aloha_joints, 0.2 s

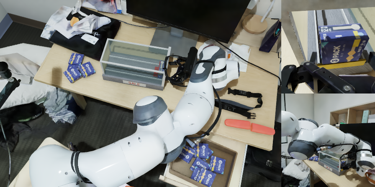R joints -42 87 41 -44 8 93 58, 671 -84 75, -7 86 -50, 100 8 0, 88. Camera 49 -212 1122, 39 17 -90, 40 -92 0
[-0.733, 1.512, 0.720, -0.774, 0.142, 1.621, 1.015, 1.00]

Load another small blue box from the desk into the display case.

[-0.803, 1.449, 0.713, -0.811, 0.135, 1.606, 1.009, 1.00]
